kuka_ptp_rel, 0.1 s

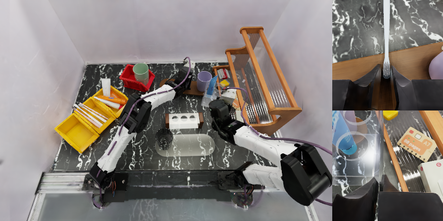R joints 31 70 31 8 45 22, 328 -236 125, 89 -29 -36, -31 -95 1, 4. L joints -40 148 122 -5 -18 -10, 548 -93 48, 82 -29 -49, -33 -94 0, 12. Camera -123 11 849, 51 2 -86, 0 -100 -2

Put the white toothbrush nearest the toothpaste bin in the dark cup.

R: GRIP(0.0)
L: PTP_REL {A1 -0.03, A2 -0.88, A3 0.07, A4 -1.00, A5 -0.03, A6 -0.02}
L: GRIP(0.0)
